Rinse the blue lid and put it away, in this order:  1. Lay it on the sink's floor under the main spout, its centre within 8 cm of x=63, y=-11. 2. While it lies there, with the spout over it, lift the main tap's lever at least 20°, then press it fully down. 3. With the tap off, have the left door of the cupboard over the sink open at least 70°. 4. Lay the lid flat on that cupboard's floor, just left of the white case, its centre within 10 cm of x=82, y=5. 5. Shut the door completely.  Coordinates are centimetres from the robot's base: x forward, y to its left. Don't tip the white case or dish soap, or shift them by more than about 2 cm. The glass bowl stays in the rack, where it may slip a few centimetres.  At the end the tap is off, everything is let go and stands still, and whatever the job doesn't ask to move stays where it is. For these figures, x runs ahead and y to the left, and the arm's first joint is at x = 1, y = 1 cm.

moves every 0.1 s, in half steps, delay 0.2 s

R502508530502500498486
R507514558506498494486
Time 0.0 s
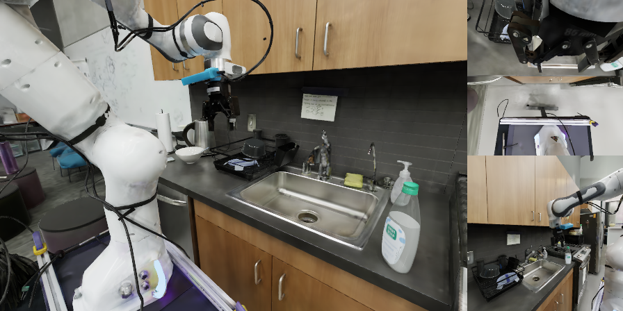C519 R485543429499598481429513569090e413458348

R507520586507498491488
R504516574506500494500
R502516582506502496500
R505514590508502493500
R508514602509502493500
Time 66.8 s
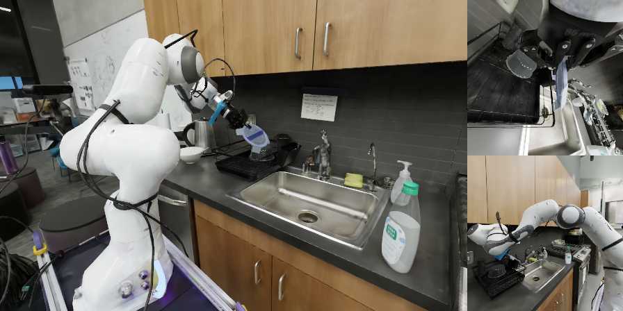C519 R517560529572565477451571551022e448486430

R522496424508504501490
R526494422510504499490
R531494413510504501490
R527494432510502499490
R529494430510502499490
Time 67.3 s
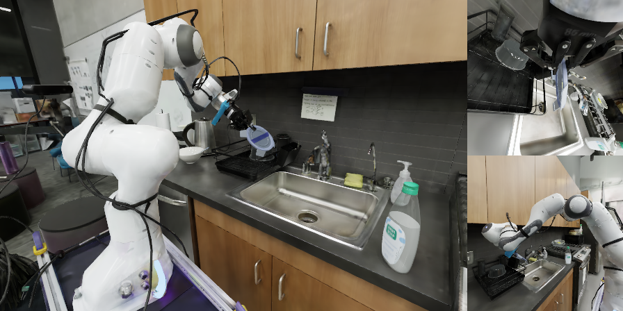C519 R522560513570568476452569554022e450475419

R530496425510504499490
R536498417510504499490
R531498437508502497490
R533508439508502499490
R535520441510504499490
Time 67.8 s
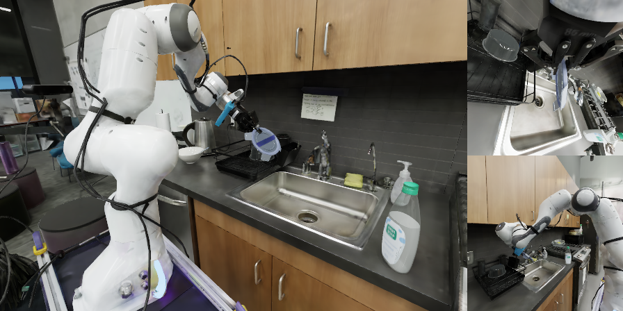C519 R527560500567570476452566557022e450468410

R541532435510504499490
R536524451510504497490
R539534459510504497490
R539544465510504497490
R543558464510504497490
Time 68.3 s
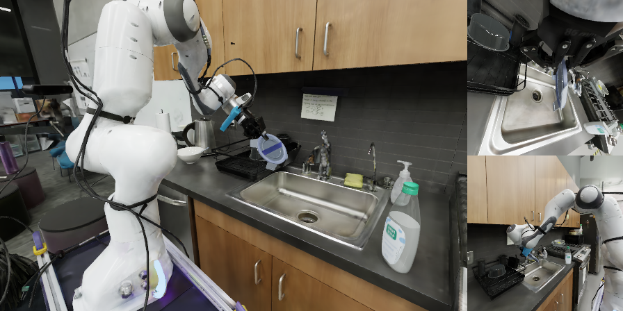C519 R531566488564572475452563561022e452465404

R538544477508502495490
R540550479508504497490
R541558483508504497490
R547570480508504497490
R543558489506504496490
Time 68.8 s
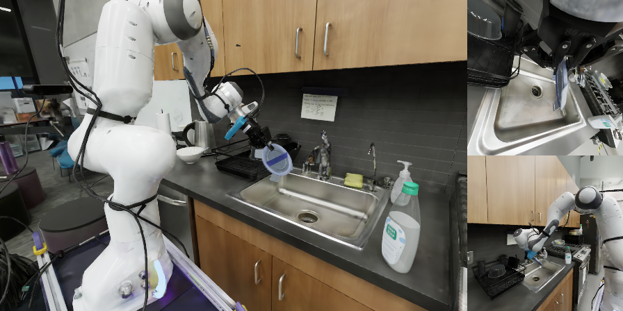C519 R536576480561575475453560565022e454465403

R547562486506504496490
R549564486506504498490
R555572482506504498490
R547558490506502496490
R553558488504502494490
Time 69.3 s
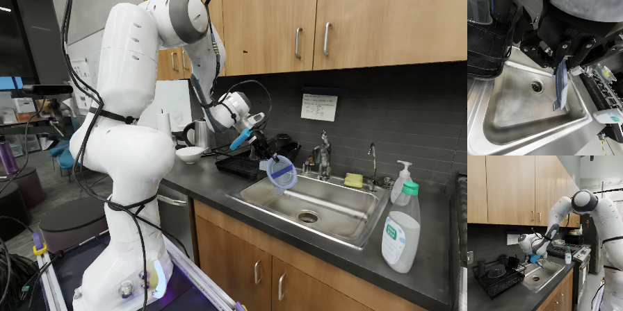C519 R541588473559577473455558568022e458468405

R557560485502502494490
R563566481500502494490
R572572476498502494490
R578572476495500492490
R581570482493500491490
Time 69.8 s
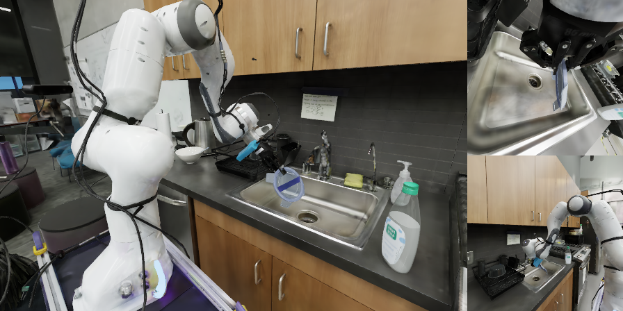C519 R548601465557577470457559568022e463472409

R585568485493500489490
R587568487491500489490
R587568489493498489490
R587568487493498491490
R585566487493498491490
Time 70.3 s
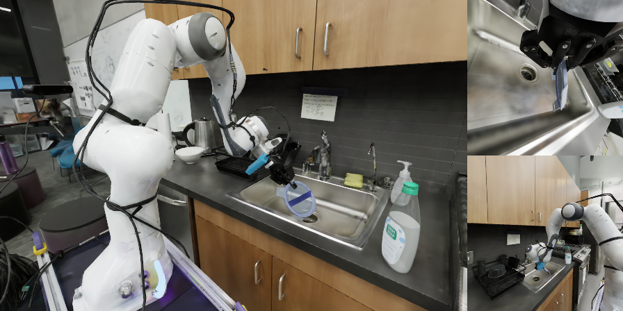C519 R557611457557574464459564565022e469479413

R582560492493498491490
R570548500495496490490
R563542505497496490490
R555534508499494490490
R553530508501496492490
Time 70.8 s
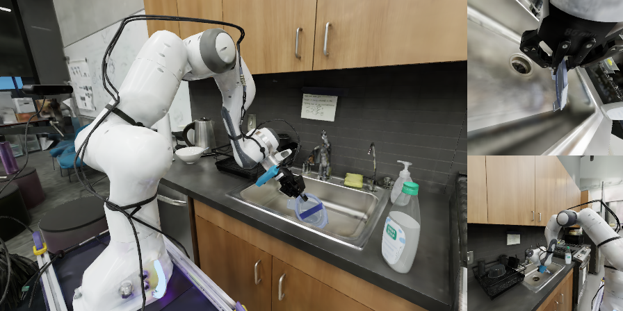C519 R566621450558571460460567562022e475486418

R549526508501496492490
R547524508501496492490
R543522511501494492490
R541522511501494492490
R541522511503494492490
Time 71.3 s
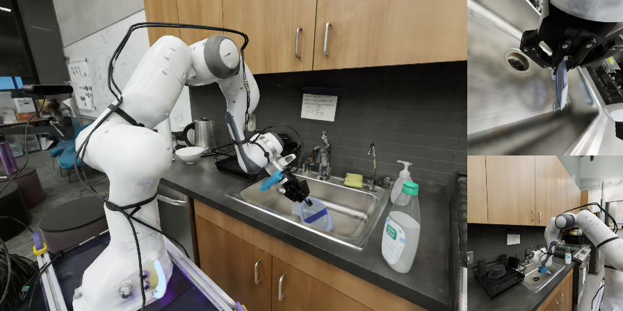C519 R569624448558571459461568562022e477490419

R541520511503496492490
R537516513503496492490
R533512517502496494490
R532508520502494494490
R530508520502494494490
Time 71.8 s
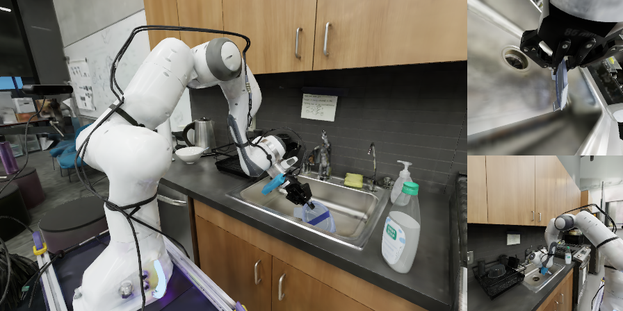C519 R570626447558571459461568562022e478491419

R530508520502494494490
R525508514502496494490
R519508511
R510506505
R504502504
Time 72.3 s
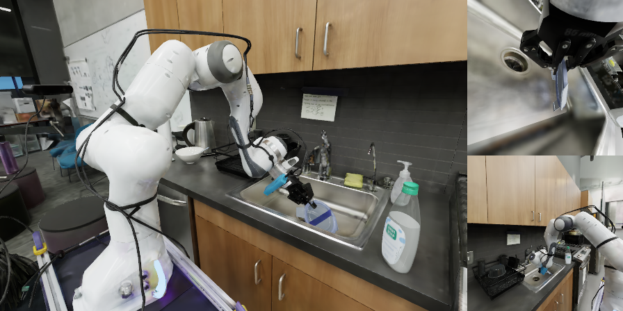C519 R574627449561569461461568562022e479493420

hold
R498496498
R498494498
R496496498
R496496498
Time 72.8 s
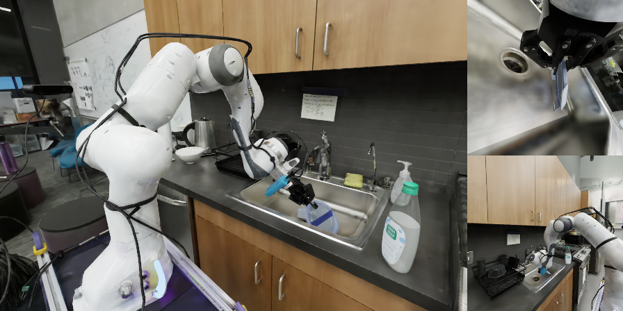C519 R575628450561569461462569562021e479494421

R496496498
R496496498
R496496498
R496496498
R492516501500500502540
R486538505502500502540
R485558511504500504540
R483576515506500506534
R485580519508500505524
R490578525508500505514
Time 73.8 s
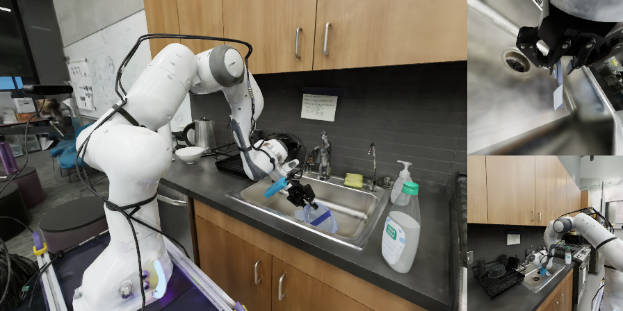C519 R573632450560571463461567563051e480496421

R491564533513500507505
R487550541515500509500
R484536547517500511500
R480524552519502513500
R473488540513492517500
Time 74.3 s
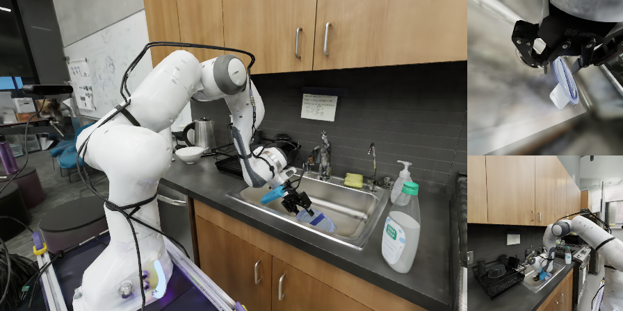C519 R569641455557576469457560567065e482500423

R466456527506480520500
R461424513498470522500
R452402500494464525500
R457422491494472521500
R463450487495484514500
